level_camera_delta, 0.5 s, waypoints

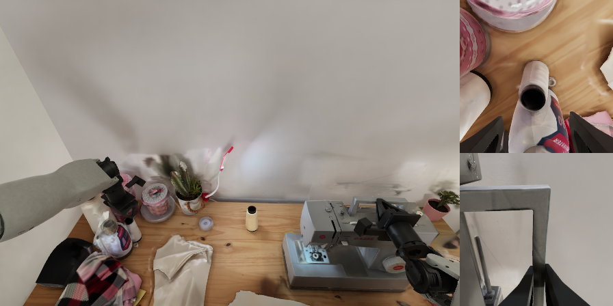R 439 513 428, 4 7 100, 0 -100 7, 10. L -379 692 530, 3 100 4, 83 0 -55, 60. Base. Camera 857, 0 61 79, 100 -1 0

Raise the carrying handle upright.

R499501496504500500490 L500514500500500500501 B500500501
